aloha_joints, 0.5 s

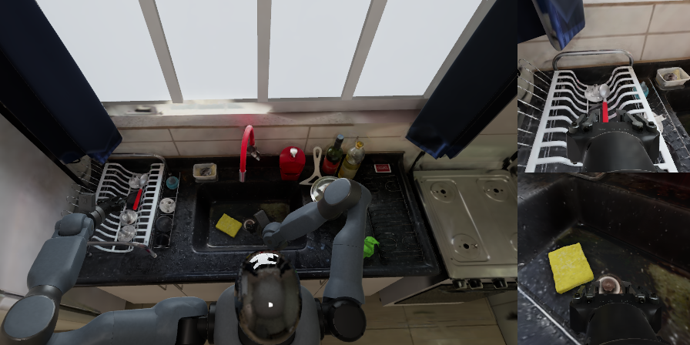R joints -137 -78 69 110 129 13 36, 470 43 -76, 52 33 -79, 54 -84 0, 41. L joints 47 32 10 -98 -106 15 19, 489 561 173, 72 -8 -69, -12 -99 0, 32. Camera -84 23 1232, 54 -2 -84, -3 -100 0
[0.822, 0.555, 0.170, -1.709, -1.858, 0.256, 0.330, 0.31, -2.391, -1.356, 1.199, 1.914, 2.252, 0.232, 0.637, 0.40]

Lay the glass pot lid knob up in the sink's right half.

[0.822, 0.555, 0.170, -1.709, -1.858, 0.256, 0.330, 0.31, -2.075, -1.054, 1.162, 2.168, 2.181, 0.029, 0.506, 0.83]
